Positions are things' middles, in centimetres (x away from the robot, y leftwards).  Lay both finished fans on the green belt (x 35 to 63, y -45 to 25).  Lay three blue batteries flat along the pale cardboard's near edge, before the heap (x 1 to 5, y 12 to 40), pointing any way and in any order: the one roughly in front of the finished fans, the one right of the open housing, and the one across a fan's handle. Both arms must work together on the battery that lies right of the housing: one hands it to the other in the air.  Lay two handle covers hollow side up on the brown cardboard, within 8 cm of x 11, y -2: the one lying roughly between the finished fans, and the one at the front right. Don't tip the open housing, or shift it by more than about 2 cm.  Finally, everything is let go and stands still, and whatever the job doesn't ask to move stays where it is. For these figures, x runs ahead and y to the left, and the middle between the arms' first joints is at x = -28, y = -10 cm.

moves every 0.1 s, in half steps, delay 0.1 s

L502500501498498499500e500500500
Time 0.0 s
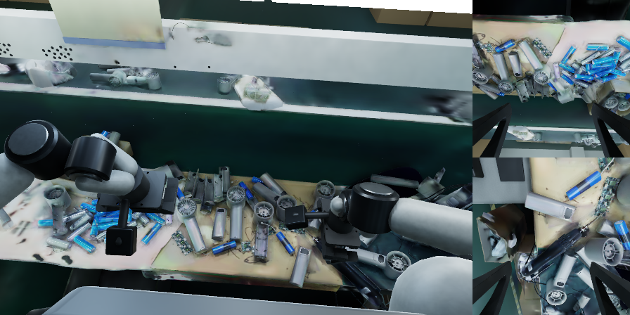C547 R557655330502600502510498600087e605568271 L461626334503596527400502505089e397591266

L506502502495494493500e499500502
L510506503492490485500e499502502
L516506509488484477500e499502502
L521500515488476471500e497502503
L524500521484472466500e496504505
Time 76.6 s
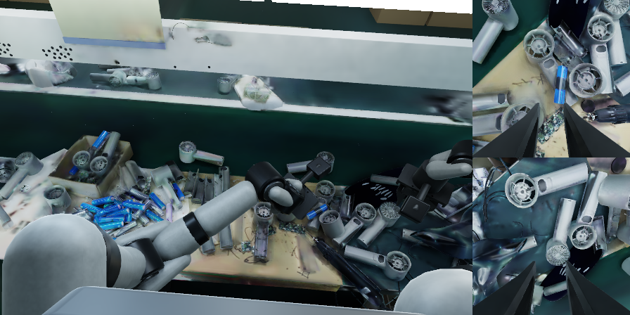C547 R607650351500600501422500563033e603564275 L554665365554576536557499418026e461630306

L525492508503502503500e535508493
L521498502
L518498500
L512500502
L510498503
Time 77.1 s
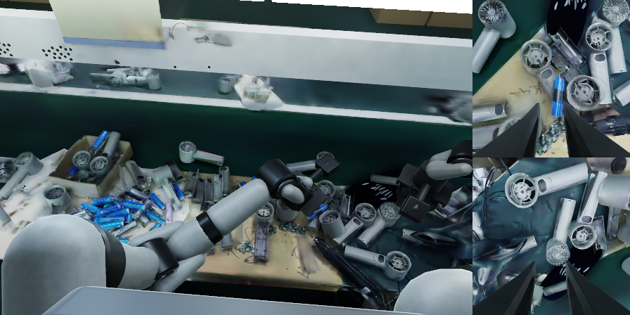C547 R607650351500600501422500563033e603564275 L558664366553577536556500417026e467630306

L510500503
L510500503502502501500e519506493
L509498505e518508491
L507500498
hold
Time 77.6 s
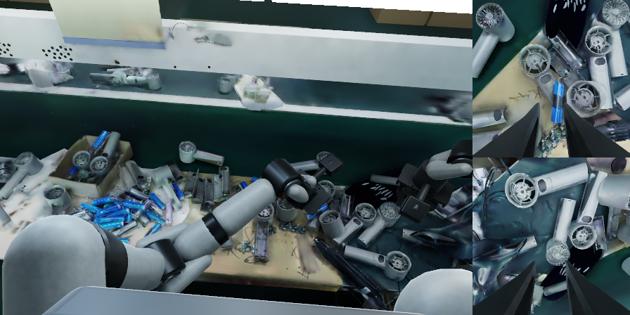C547 R607650351500600501422500563033e603564275 L561664367553577536555501417026e470630305

hold
hold
hold
hold
hold
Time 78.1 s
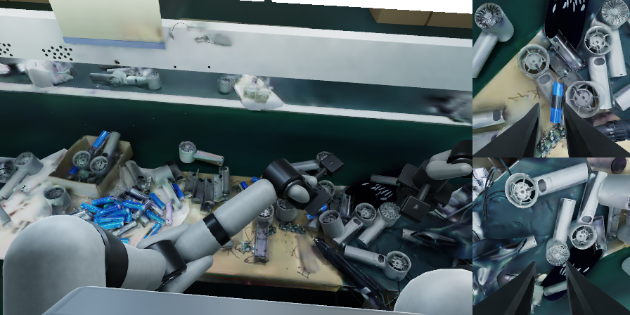C547 R607650351500600501422500563033e603564275 L561664367553577536556501417026e470631305

hold
L495522493500506500500
L495540488500512500500
L492534494500510500500
L490534499
L497526503503504500500
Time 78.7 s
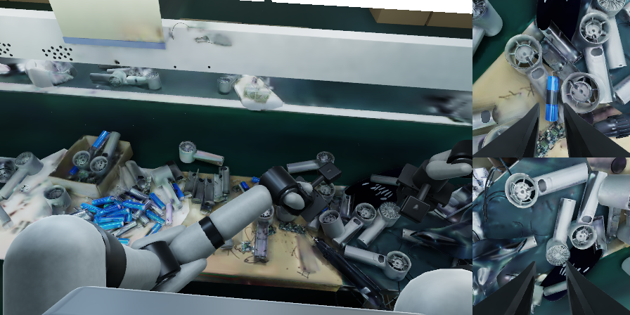C547 R607650351500600501422500563033e603564275 L560670365555577532551499414026e467631305

L500530497
L497528497502504501500
L496522502
L497518497
L498514499500502500500
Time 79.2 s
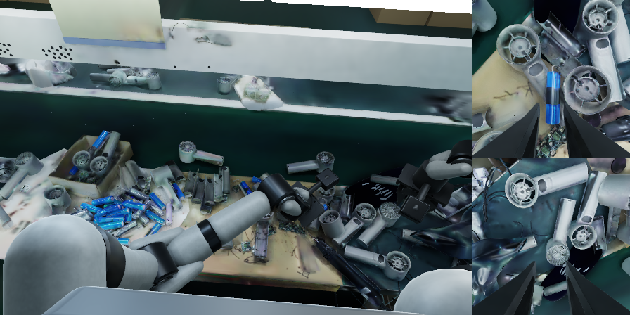C547 R607650351500600501422500563033e603564275 L560675365556577532549501413026e466631304

L500514497
L498516499
L499514502500502500500
L498514499
L498508499
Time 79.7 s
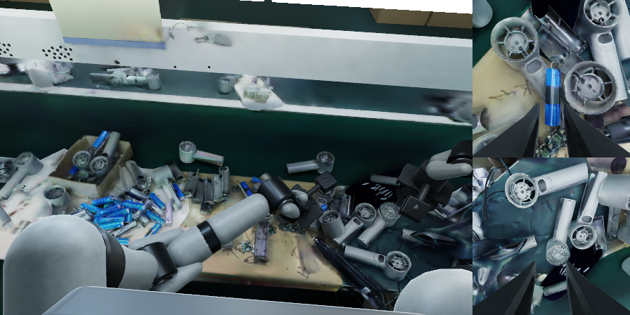C547 R607650351500600501422500563033e603564275 L560678365556577531548500412026e466631304

hold
hold
hold
hold
hold
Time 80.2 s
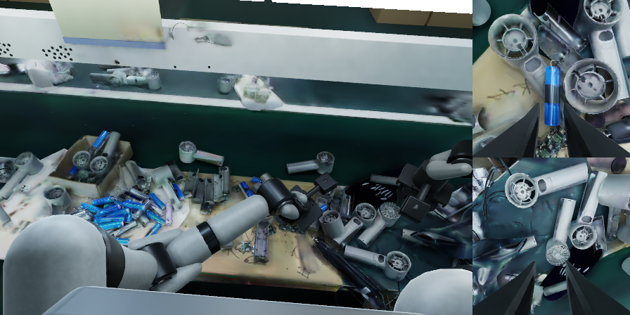C547 R607650351500600501422500563033e603564275 L560678365556577531548500412026e466631304

hold
L500500500500502500473
L500500500500502500473
L499500502500500500483
L499502502500500500484
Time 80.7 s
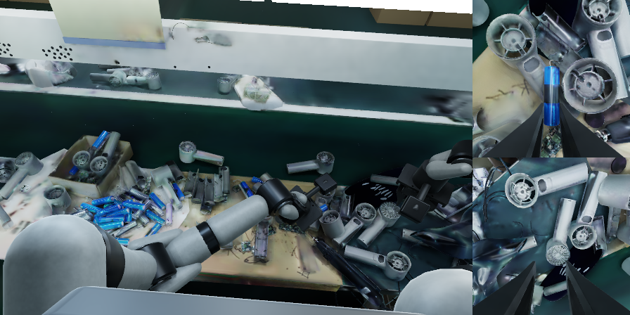C547 R607650351500600501422500563033e603564275 L560679364556577530547500412017e465631304

L499500502500500500484
L494480500
L488462498
L464456490499496502490
L448458485500492500490
L439470488500492500490
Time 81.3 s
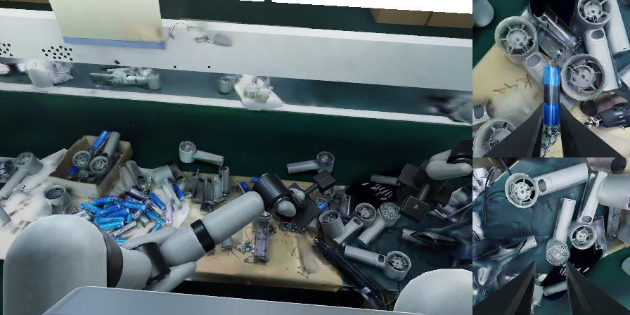C547 R607650351500600501422500563033e603564275 L556672363556577531548501412017e462631304

L433494480496492502490
L429496479496492502490
L426496479499490502490
L450500484499494502490
L452500483496494502490
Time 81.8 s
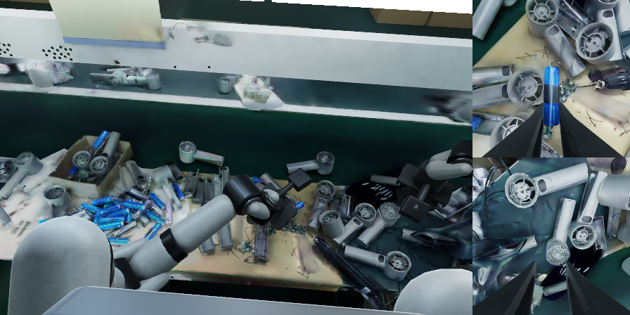C547 R607650351500600501422500563033e603564275 L540670360552578534553501416017e449635298

L442492482497492500490
L427492481499492502490
L452504483496494502490
L453504481497494500490
L444496479498494499490
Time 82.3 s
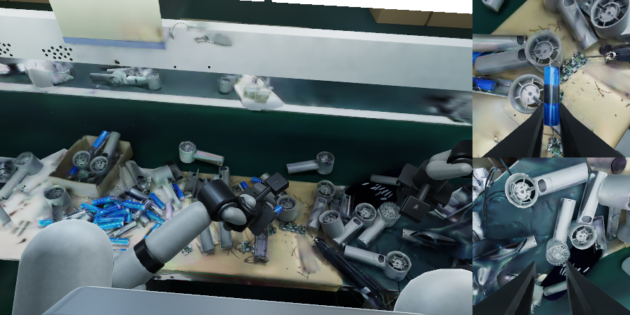C547 R607650351500600501422500563033e603564275 L526669356550579536558501419017e440636291

L424498478499492502490
L450504484497494503490
L453502481496494502490
L443496481497494500490
L424502478499492502490
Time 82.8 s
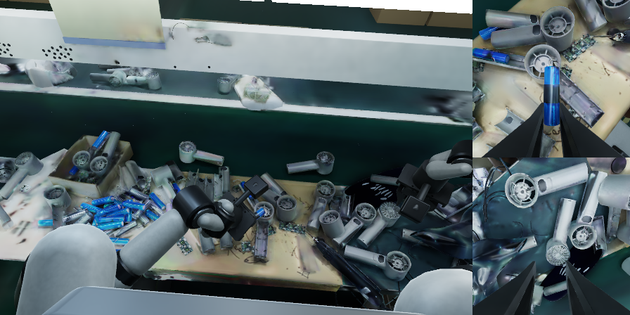C547 R607650351500600501422500563033e603564275 L513668353547579538562500422017e431636284

L454508480
L458506478497496500490
L447498479497494497490
L431500476498492499490
L460508476e452464483
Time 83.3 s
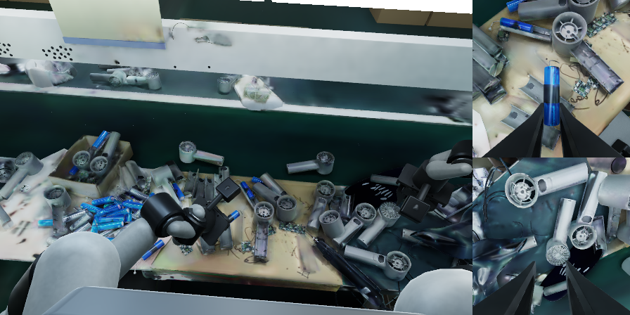C547 R607650351500600501422500563033e603564275 L497669350544580541568501426017e420633276

L454508480497496503490
L443500486500494500490
L420506480499492504490
L444502492500494506490
L447504489499496504490
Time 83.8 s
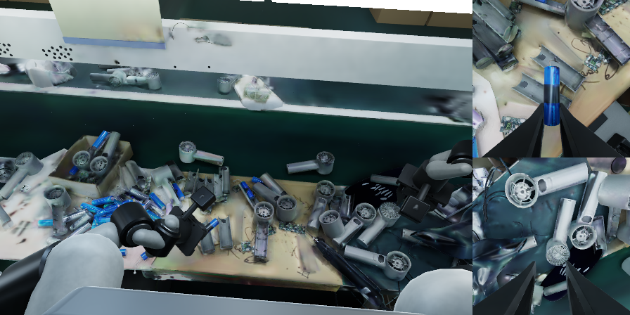C547 R607650351500600501422500563033e603564275 L484671345542581542571500429017e404613274

L445506482497494500490
L421512475496492505490
L453508481497494503490
L452508486497496503490
L447508482498494499490
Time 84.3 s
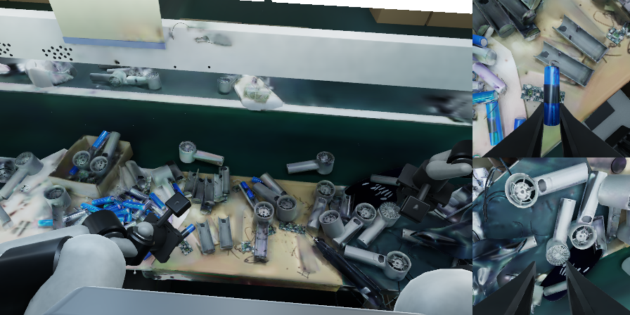C547 R607650351500600501422500563033e603564275 L470672342538582543574501433017e397591275

L426514476497492503490
L453512478496494502490
L454512480496494502490
L449512480497492497490
L426516476496492502490
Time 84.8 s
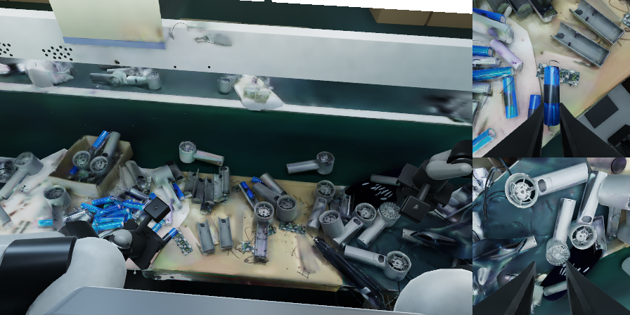C547 R607650351500600501422500563033e603564275 L458674339536581545577501436017e397576275

L449510486496494502490e506474487
L455510485497494500490e504484483
L461500503504496498490
L451498506504496501490
L455508491
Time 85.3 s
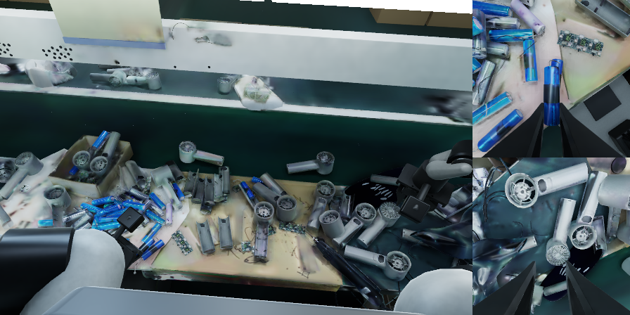C547 R607650351500600501422500563033e603564275 L444678335533583545581500441017e398568274

L472516490500498500490
L484520494
L488524490498498499490
L492518494
L501510496
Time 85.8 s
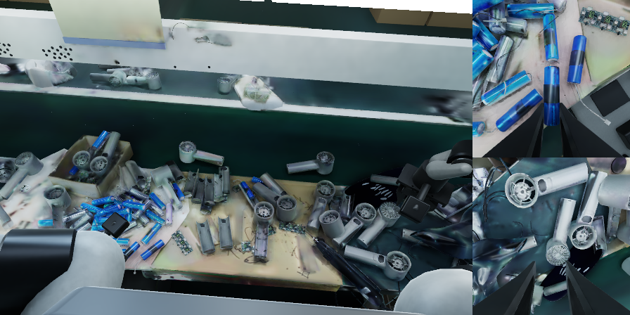C547 R607650351500600501422500563033e603564275 L436681333530583546582502443017e398567274

L504512498
L508512499
L507514498
L507512498
L506512500
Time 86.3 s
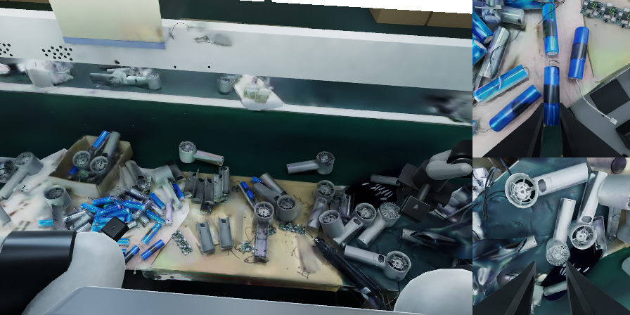C547 R607650351500600501422500563033e603564275 L436684332531584545582501443017e398570274

L504512501
L504508501
L504506501
L503506500
L504506501
L504506498
L504506498
L504506498
L504506498
L504506498
L502502501498498499514
L499500502498498499510
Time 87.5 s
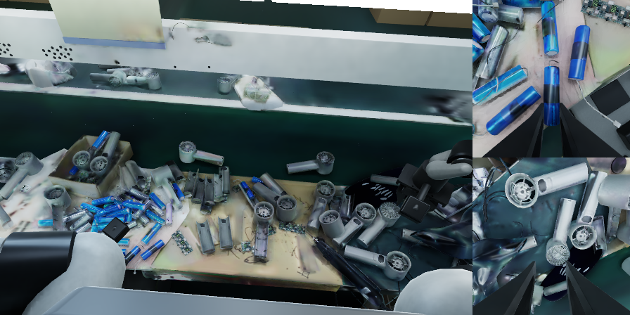C547 R607650351500600501422500563033e603564275 L436685332531583546582501443017e398571274

L499486502498498499509
L502472501
L500438503
L507412501
L503406505
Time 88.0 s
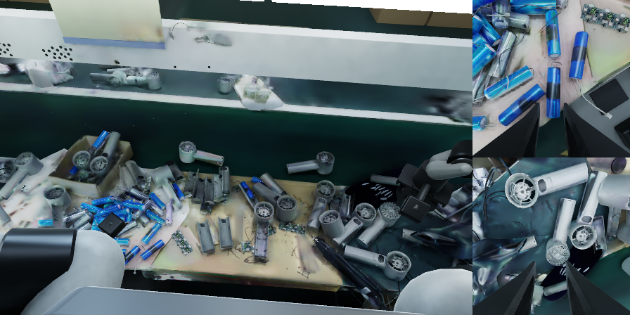C547 R607650351500600501422500563033e603564275 L435678332531584545582500443026e399564273

L499414507
L503440503e516452469
L503460503e507476470
L509480508
L504492508
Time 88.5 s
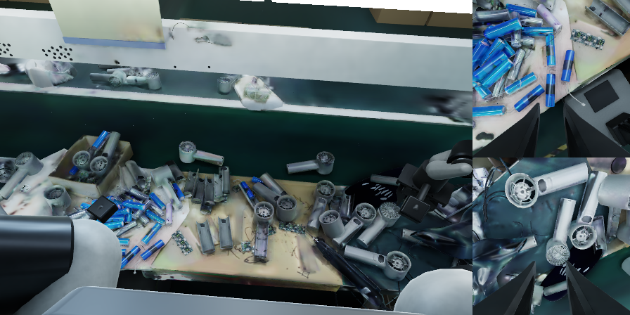C547 R607650351500600501422500563033e603564275 L435663332531584545583500444026e404549268

hold
L504502498
L506502500
L506502500
L504500498
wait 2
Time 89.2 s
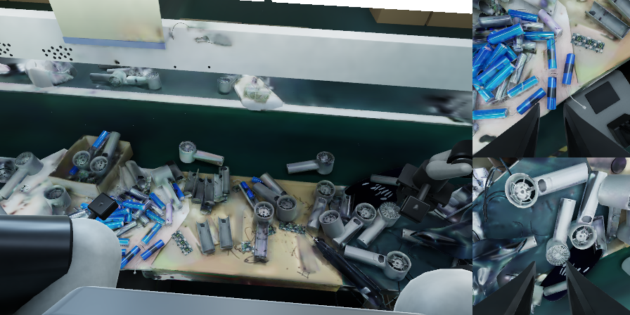C547 R607650351500600501422500563033e603564275 L435662333531583546583500444026e404549268

hold
hold
hold
hold
hold
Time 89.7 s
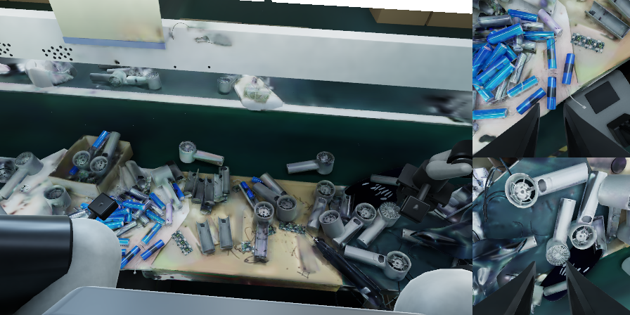C547 R607650351500600501422500563033e603564275 L435663333531583545583500444026e404549268

hold
hold
hold
hold
hold
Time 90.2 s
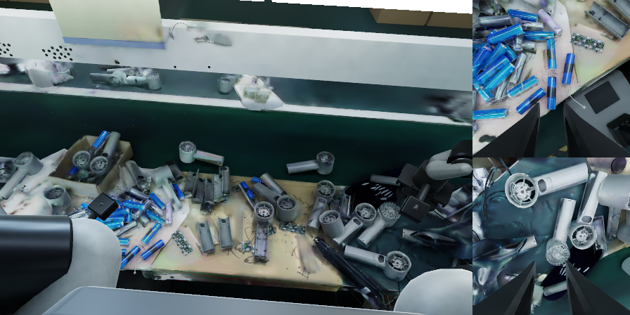C547 R607650351500600501422500563033e603564275 L435663333531583545583500444026e404549268

done
